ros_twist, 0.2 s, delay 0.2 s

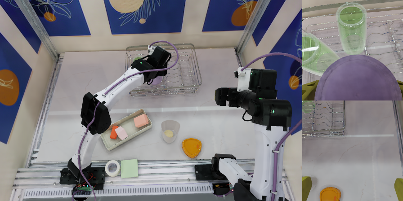R 214 -319 338, 66 -1 -75, -2 -100 0, 92. L 472 -37 204, 73 -8 -68, -11 -99 -1, 68. Camera -169 -18 968, 50 0 -86, -2 -100 -2

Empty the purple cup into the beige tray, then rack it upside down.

right_twist: {linear: {x: 0.000, y: 0.000, z: 0.000}, angular: {x: 0.00, y: 0.00, z: 0.00}}
right_gripper: {position: 0.093}
left_twist: {linear: {x: -0.007, y: 0.005, z: -0.070}, angular: {x: 0.04, y: 0.02, z: 0.00}}
left_gripper: {position: 0.028}
